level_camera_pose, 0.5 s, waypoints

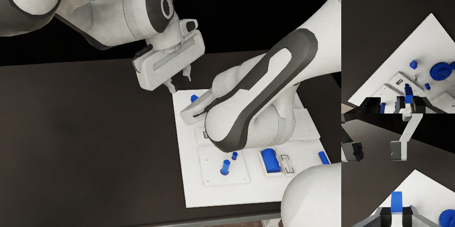R 88 602 587, -47 77 43, 69 1 73, 11. L 34 559 609, 32 91 -27, 68 -2 73, 33. Camera 708, 2 74 67, 100 -2 0
R522650397453577543569501573011 L509640402532591473568498573033

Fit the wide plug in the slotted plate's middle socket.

R518649396454579541567500575000 L510640403531591472567500575035
